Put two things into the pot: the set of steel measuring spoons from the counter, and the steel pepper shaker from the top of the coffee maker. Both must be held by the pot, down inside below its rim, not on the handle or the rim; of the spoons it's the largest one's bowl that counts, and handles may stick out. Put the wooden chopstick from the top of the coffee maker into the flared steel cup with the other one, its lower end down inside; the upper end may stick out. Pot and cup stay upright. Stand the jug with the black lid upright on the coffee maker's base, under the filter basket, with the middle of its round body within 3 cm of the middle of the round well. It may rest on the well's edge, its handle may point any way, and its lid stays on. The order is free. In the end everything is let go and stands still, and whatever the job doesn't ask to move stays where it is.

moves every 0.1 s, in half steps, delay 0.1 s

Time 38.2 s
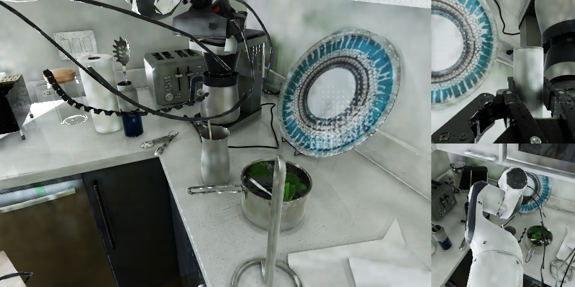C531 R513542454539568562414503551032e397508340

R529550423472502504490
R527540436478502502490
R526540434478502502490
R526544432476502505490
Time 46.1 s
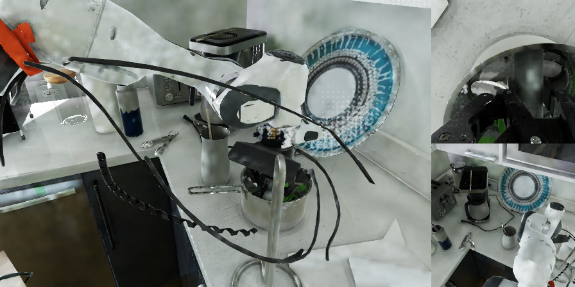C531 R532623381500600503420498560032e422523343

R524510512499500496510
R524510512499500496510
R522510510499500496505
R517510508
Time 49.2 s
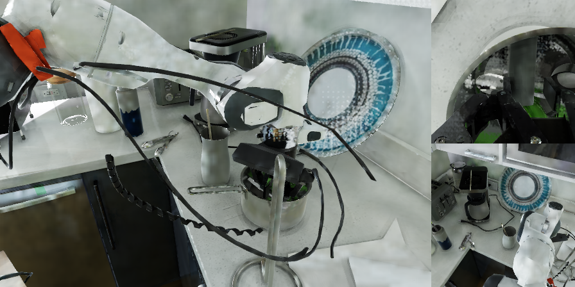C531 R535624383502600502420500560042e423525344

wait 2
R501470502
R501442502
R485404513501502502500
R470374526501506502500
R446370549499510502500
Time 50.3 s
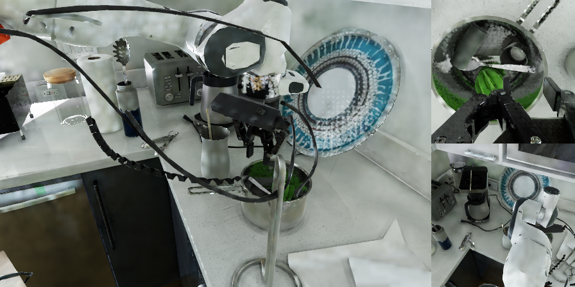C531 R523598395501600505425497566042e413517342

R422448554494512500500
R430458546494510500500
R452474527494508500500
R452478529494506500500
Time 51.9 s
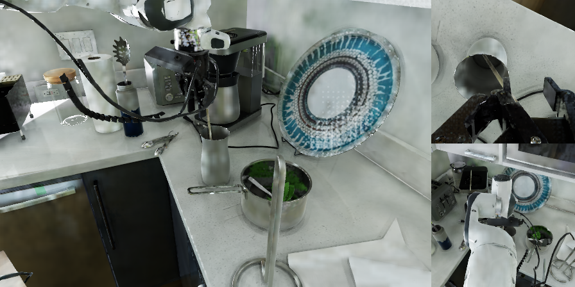C531 R485586430499600504432497573042e398510345

R457508544493504498505
R451512552493504498505
R464510542495502497500
R466516548494504495500
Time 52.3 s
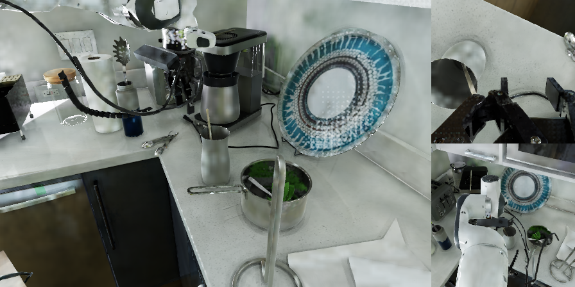C531 R476587438499600503432497573047e397510346

R467522551494506495500
R462530563494506495500
R475526555494506495500
R478532559496506495500
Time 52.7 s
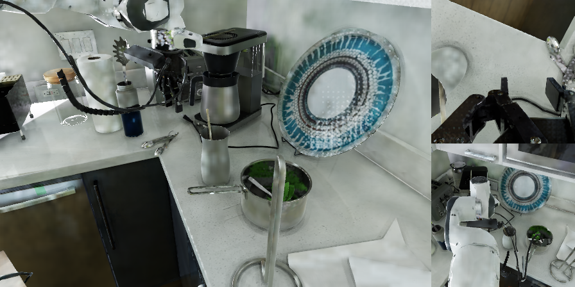C531 R468589444498600502434497575047e395511349

R479536564498508494500
R476542574498510492500
R485536563498508492500
R486540565498510492500
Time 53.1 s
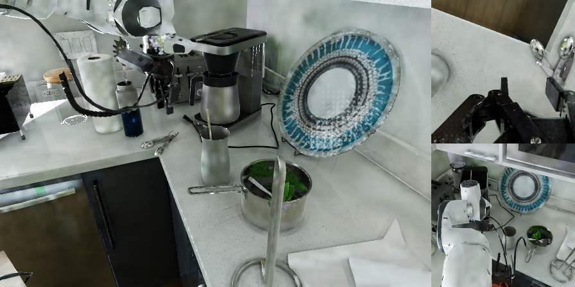C531 R460594451497600501436497577047e395512352

R484546567498512494500
R482552574498514494500
R490542565498510494500
R489546568498512494500
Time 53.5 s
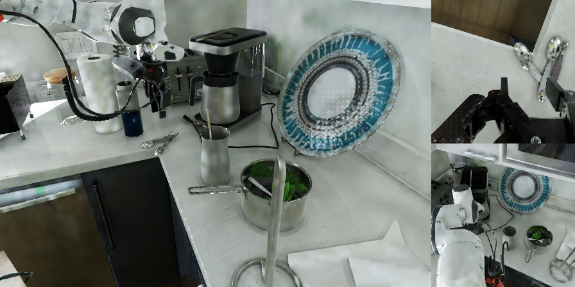C531 R453600458497600500441498580047e394514356

R487550570500514494500
R483556576500514492500
R490546565500512492500
R492554565498510494500
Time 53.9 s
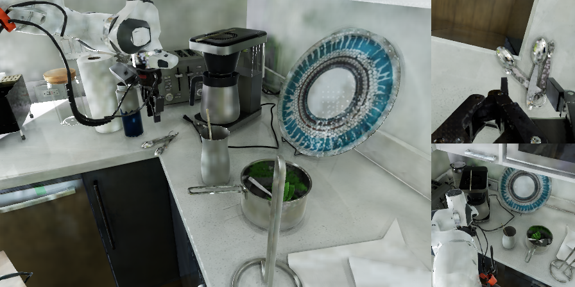C531 R447607465497600500446498584047e394517360

R495554562498510494500
R497556561500510494500
R499554559500510494500
R504542549500506494500
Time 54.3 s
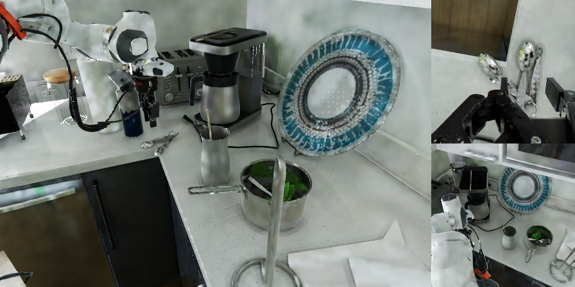C531 R443615471497600500450499587047e394520365

R511536538500504494500
R518532532500502494500
R521530527500502494500
R520528525500502494500
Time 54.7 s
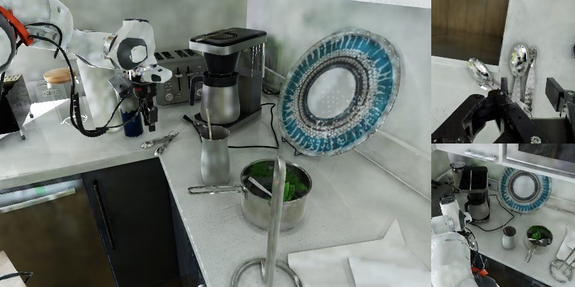C531 R441620473497600500452499588047e395523368

R520528525500502494500
R518526524500500494500
R518528524500500494500
R517526522500500494500
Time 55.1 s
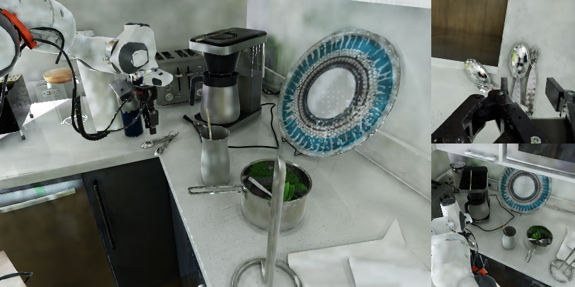C531 R442623474497600500452499588047e395524369

R516520520500500494500
R516516520500500494500
R516510520500500494500
R516508518500500494500
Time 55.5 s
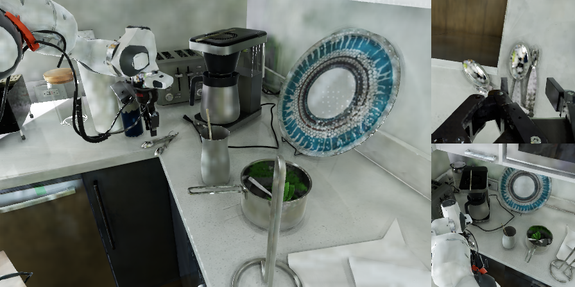C531 R442625474497600499452499588047e395525369

R516508518500500494500
R516508518500500494500
R514508519
R509506516
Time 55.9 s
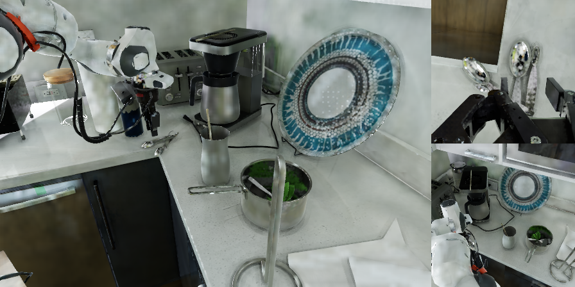C531 R443625475499600500452500588047e395525370

R506504513
R504502507
hold
hold
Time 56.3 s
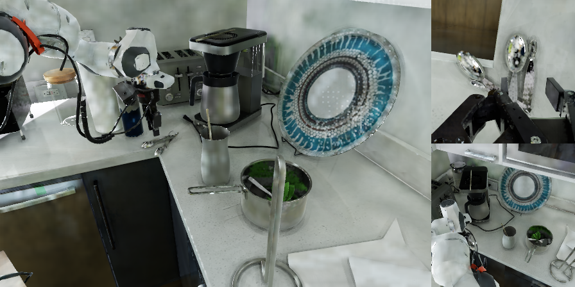C531 R444626477500600500452500588047e396527371

R501496496
R498498494
R498498494
R498498494
R498498494
R498498494
R498498494
R498498494
R498498494
R498498494
R498498494
R498498494
R498498494
R499498496
R499498496
R499498496
R499504498
R500510500
R501514502
R501520504
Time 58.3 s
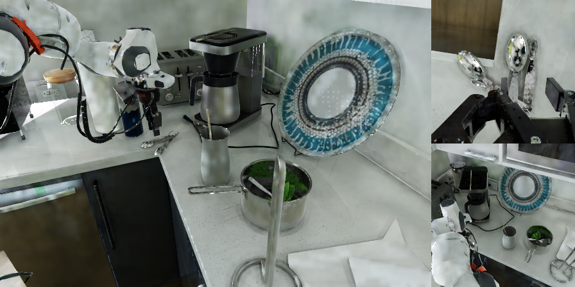C531 R444626477500600499452500588047e396527372

R504524505
R505526509
R505528511
R506532515
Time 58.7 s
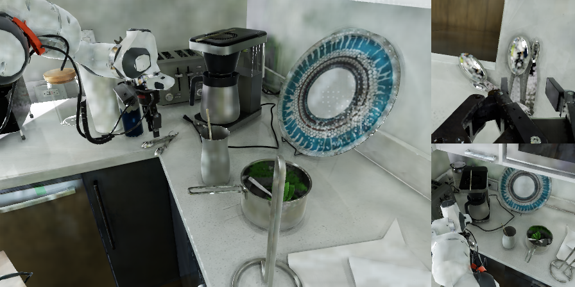C531 R444627476500600499452501588047e396527372

R507530517
R510532518
R510532520
R511530522
